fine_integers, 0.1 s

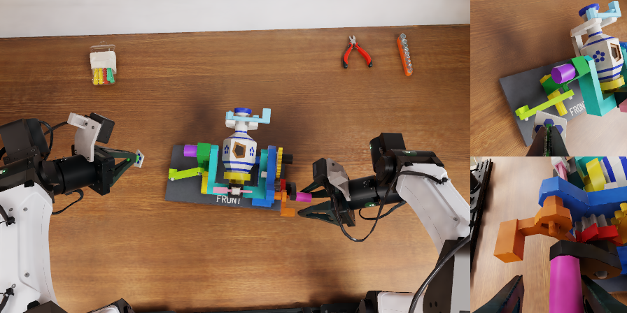R 223 -117 142, -2 88 -48, 96 -12 -26, 39. L 311 219 203, 44 -68 -59, -53 -72 44, 3. Camera 33 35 906, 36 -2 -93, -4 -100 1
22329,-11711,14226,-17223,-13019,-7462,3942,31075,21927,20325,22882,-4907,8378,293

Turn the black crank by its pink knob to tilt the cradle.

22629,-12275,14420,-17412,-13010,-7576,4053,31080,21906,20344,22879,-4906,8374,0
